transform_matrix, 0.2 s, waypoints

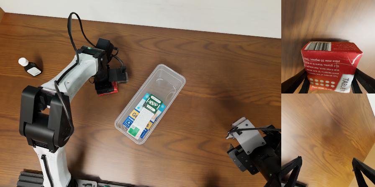R 232 -303 214, 49 -11 -86, 59 -69 43, 87. L 417 190 22, -1 1 -100, -95 -30 1, 60. Camera 156 -1 761, 31 5 -95, 12 -99 -1
right matrix: 0.639 0.591 0.493 0.232 0.720 -0.685 -0.111 -0.303 0.272 0.426 -0.863 0.214; gripper: 0.087
left matrix: 0.298 -0.954 -0.014 0.417 -0.954 -0.298 0.010 0.190 -0.014 0.010 -1.000 0.022; gripper: 0.060

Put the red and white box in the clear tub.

right matrix: 0.640 0.586 0.497 0.232 0.717 -0.688 -0.112 -0.303 0.277 0.428 -0.860 0.214; gripper: 0.088
left matrix: 0.276 -0.957 0.083 0.432 -0.961 -0.278 -0.003 0.183 0.026 -0.079 -0.997 0.086; gripper: 0.053
